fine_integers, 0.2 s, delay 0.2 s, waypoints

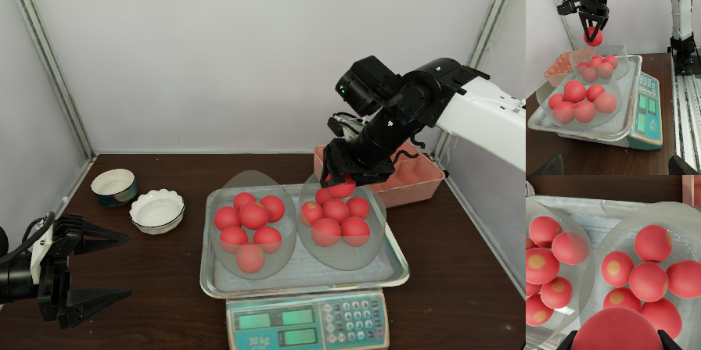R 304 -131 256, 30 29 -91, 26 -94 -22, 55. L 117 208 267, 33 -91 -26, -94 -29 -18, 79. Camera -162 14 657, 77 -1 -64, -1 -100 0
30422,-13061,25613,-28179,-3200,-4923,5546,11673,20758,26665,16085,-13597,14016,7933

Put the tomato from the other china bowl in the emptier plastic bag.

30379,-14634,25151,-28930,-3630,-4607,5352,11376,20645,25335,16424,-13548,13350,8012
